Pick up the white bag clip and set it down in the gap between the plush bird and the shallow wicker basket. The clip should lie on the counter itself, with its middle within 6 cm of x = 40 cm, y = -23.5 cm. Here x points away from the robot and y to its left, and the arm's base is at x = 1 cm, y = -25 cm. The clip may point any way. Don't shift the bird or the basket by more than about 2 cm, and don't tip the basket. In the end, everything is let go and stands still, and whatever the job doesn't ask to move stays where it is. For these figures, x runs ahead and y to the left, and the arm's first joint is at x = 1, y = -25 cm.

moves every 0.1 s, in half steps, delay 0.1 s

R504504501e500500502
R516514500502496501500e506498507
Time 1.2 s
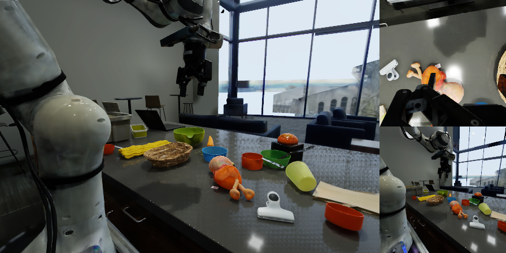C512 R499512408489598481437508578087e424437335

R537528500505490503500e512496516
R555542498509486504500e519496522
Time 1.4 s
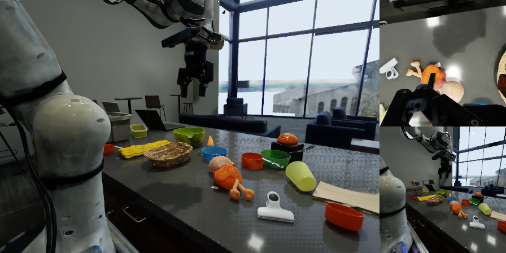C512 R501513408489598482435507576087e425437336

R569554494511482504500e525494527
R577564488513478501500e528496531
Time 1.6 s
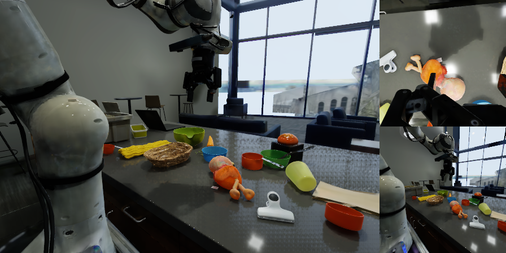C512 R508518408489598485431503572087e427437338

R586572480513476501500e534496533
R590578471513476501500e541496534
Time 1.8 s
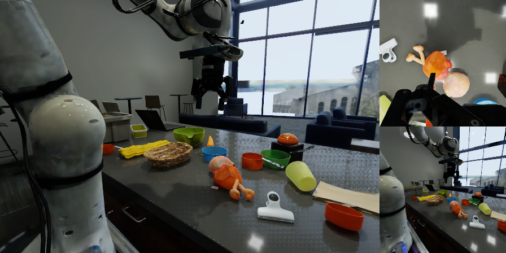C512 R516525406490599488425500566087e430436342

R592580462513474501500e548498532
R592584452512472497500e549500528
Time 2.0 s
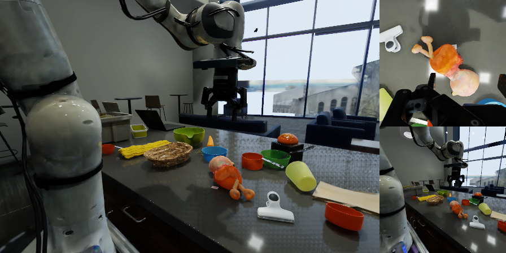C512 R525533403490599491419497559087e435436345

R587584443511472495500e549502524
R579582435511474495500e548504520
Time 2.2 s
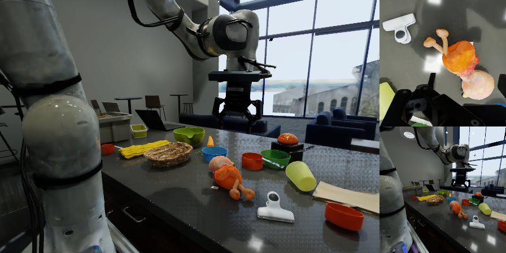C512 R535542397492599494414496550087e440436348

R570578430509476494500e549506515
R562572430507478494500e547506510
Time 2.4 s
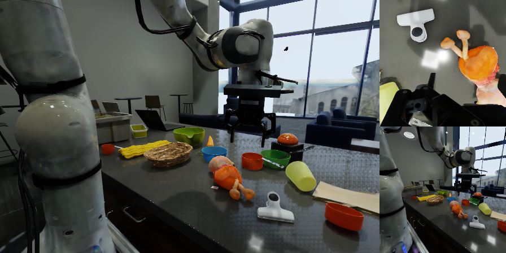C512 R543550390494600497409496542087e445436350

R550566433504478493500e543508507
R541556437504482493500e538508506
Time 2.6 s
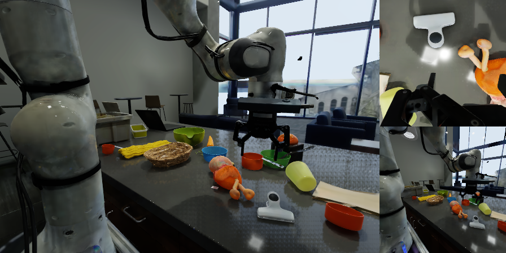C512 R549557382496600499406497534087e450437351

R531544448503486495500e530506503
R520532463501488498500e523506501
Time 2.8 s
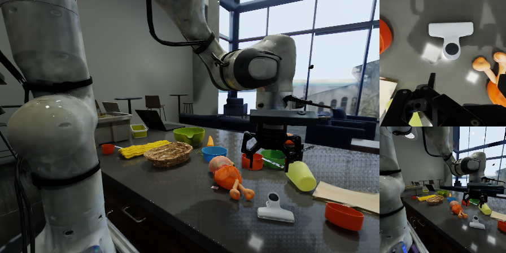C512 R553563376499600500404499528087e454438351

R512518481501494498500e515504501
R505506495e504502501
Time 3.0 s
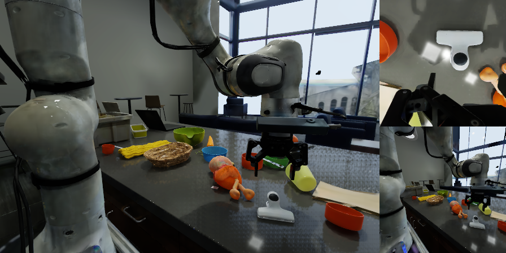C512 R555566372499600500403500525087e456438351

hold
hold
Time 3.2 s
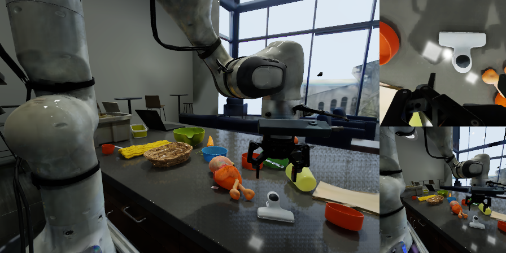C512 R555566372500600500403500525087e456438351

hold
hold
R497524497500500500469
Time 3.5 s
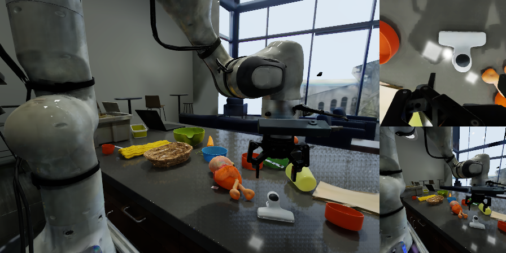C512 R555566372500600500403500525087e456438351

R495550495500500500469
R497568497500500500473
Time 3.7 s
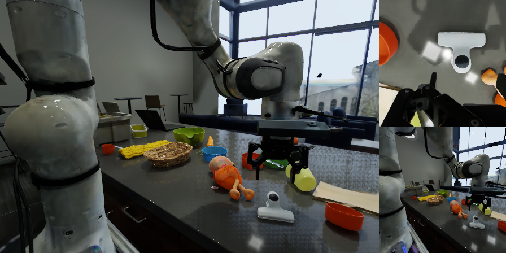C512 R555569371500600500403500525079e457439351

R500566500500500500483
R502550501500500500492
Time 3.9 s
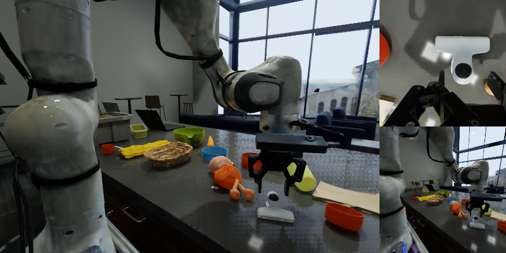C512 R554576371500600500403500525060e461440353

R500542500
R502522500500500498460
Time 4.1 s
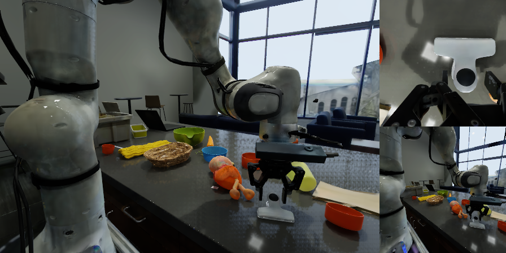C512 R554581371499600500403499525056e465441354

R502508501500500498460
R500498502500500500460
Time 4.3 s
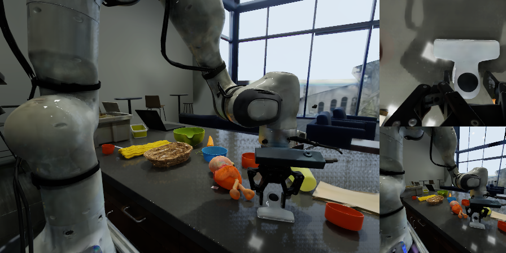C512 R554583371500600500403500525048e466442354

R498500500500500500460
R500500500500500500466
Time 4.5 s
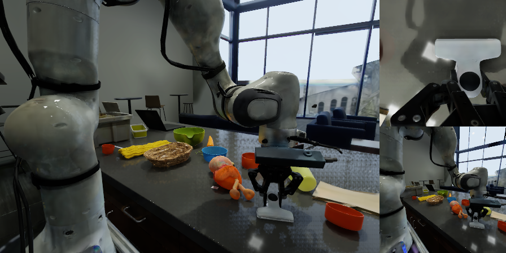C512 R554583371500600500403500525033e466442354

R500500500500500500467
R500500500500500500467
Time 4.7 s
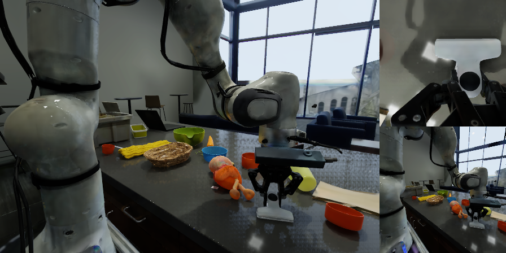C512 R554583371500600500403500525032e466442354

R500500500500500500468
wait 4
R500474500
R500446500
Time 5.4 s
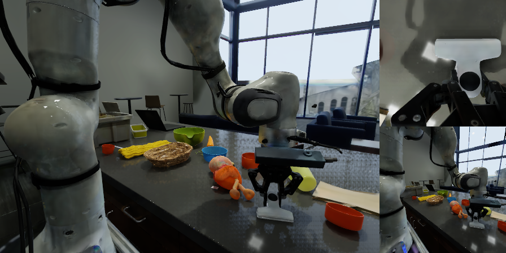C512 R554582371500600500403500525032e465442354

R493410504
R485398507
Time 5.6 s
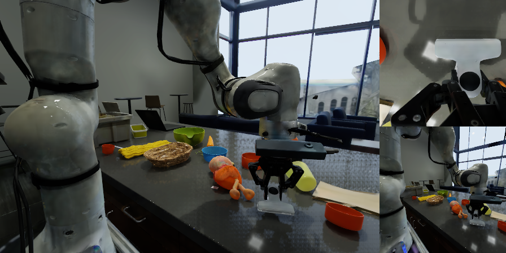C512 R554576371500600500403500525032e461440353

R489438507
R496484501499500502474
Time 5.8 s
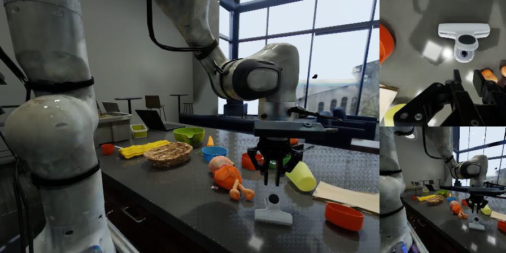C512 R553565372500600500403500525020e454438351

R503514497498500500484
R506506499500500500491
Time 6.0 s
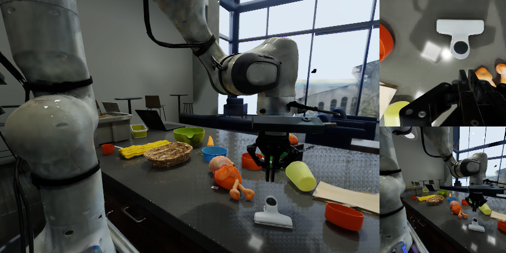C512 R552565372500600500403500525004e453438350

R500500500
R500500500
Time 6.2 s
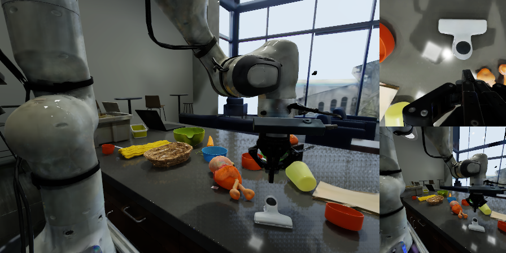C512 R553565372500600500403500525000e454438350

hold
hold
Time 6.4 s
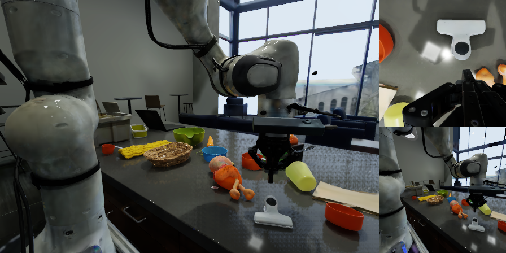C512 R553566372500600500403500525000e454438350

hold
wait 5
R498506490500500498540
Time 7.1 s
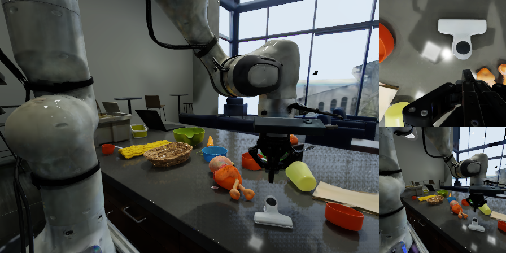C512 R553566372500600500403500525000e454438350

R494510483500500498540
R491516478500500500540
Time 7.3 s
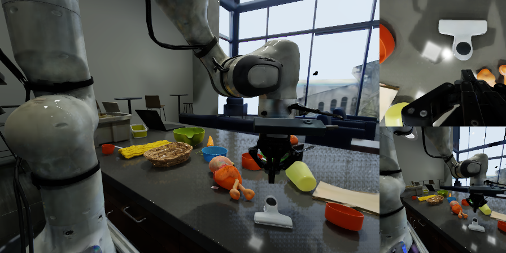C512 R553566371500600500403500525007e454438350

R491514479500498500540
R494514481500498500535
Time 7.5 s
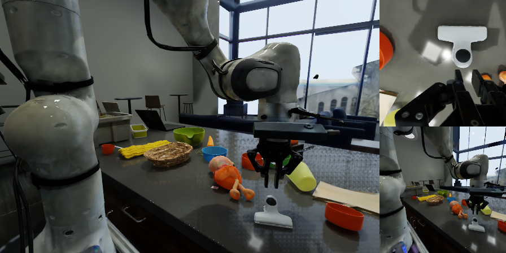C512 R552568369500600500403500525025e454438350

R494518483500500498526
R495522487500500498518
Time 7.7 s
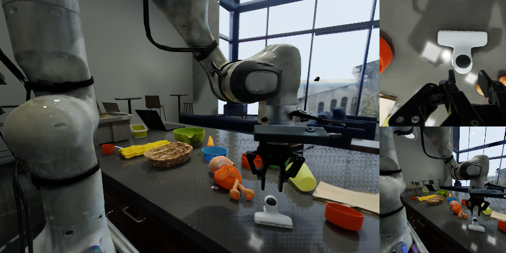C512 R552569367500600500403500524043e454438350

R496524491500500500509
R497542495
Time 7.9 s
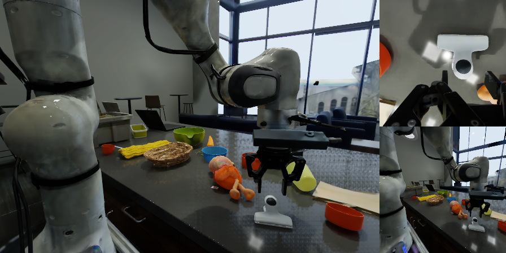C512 R551572366500600500403500524056e455438350

R502556500
R500560502
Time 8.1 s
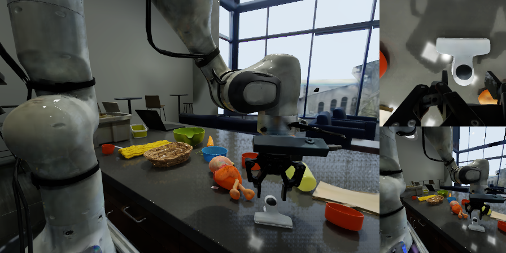C512 R551576365500600500403500524057e458439351

R501550504
R499522502500500498460
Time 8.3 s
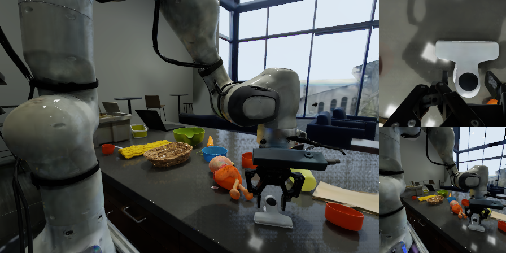C512 R551582365500600500403500524057e463441352

R499506502500500500460
R499496502500500500460
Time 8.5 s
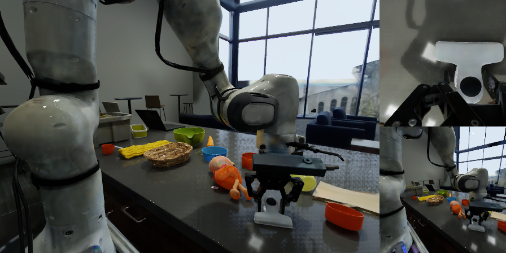C512 R551585365500600500403500524048e465441353

R498496500500500500460
R498498500500500500466
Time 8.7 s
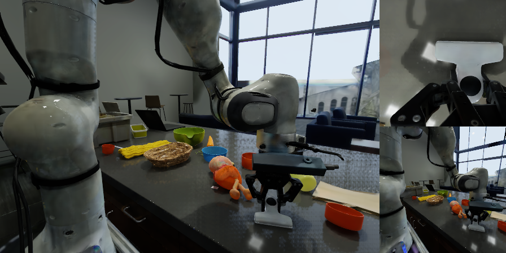C512 R551584366500600500403500524033e464441353

R498498500500500500467
R498498500500500500468
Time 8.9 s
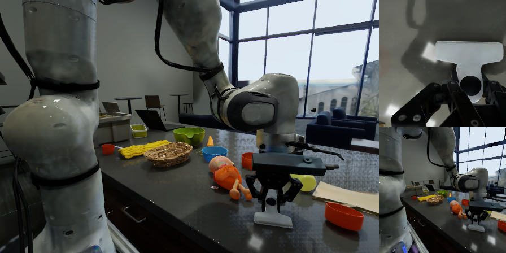C512 R551584366500600500403500524032e464441353

R498500500500500500468
hold
hold
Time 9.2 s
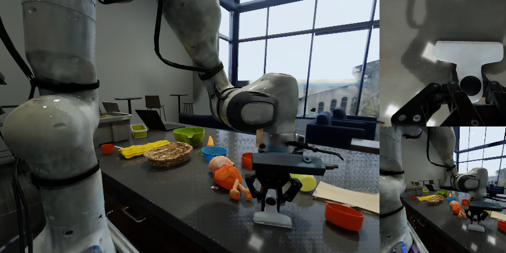C512 R551584366500600500403500524032e464441353

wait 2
R500474500
R500450500
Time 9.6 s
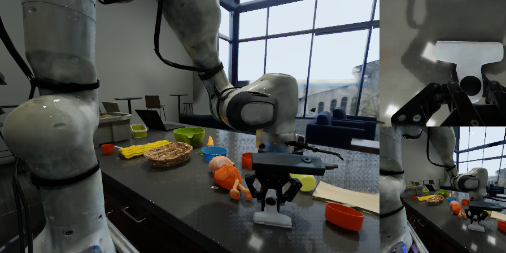C512 R551584366500600500403500524032e463441353

R493418506
R488406509
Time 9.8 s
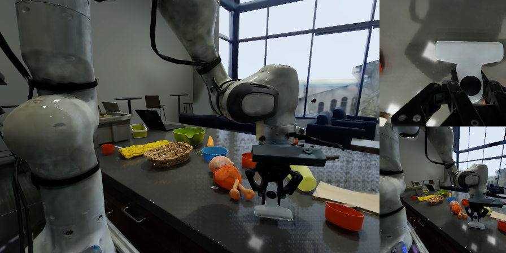C512 R551577366501600500403501524032e459439351

R489444507
R494484501
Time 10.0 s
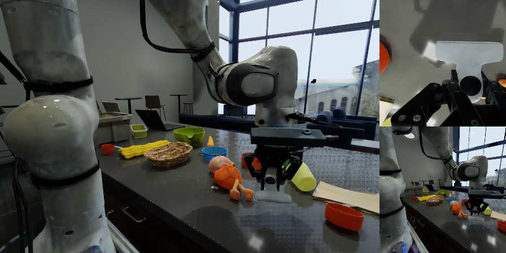C512 R550568367501600500403501524032e453438349

R501514498
R504506499
